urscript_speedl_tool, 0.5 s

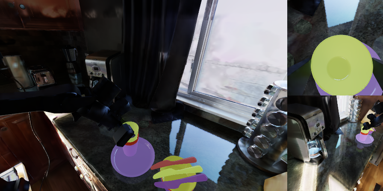R -57 333 348, 55 76 35, 53 1 -85, 74. Camera 478, 1 47 88, 100 -2 0

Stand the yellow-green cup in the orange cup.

speedl(in_tool([-0.020, 0.000, 0.022, 0.00, 0.00, 0.00]), a=5)
rq_move(55)
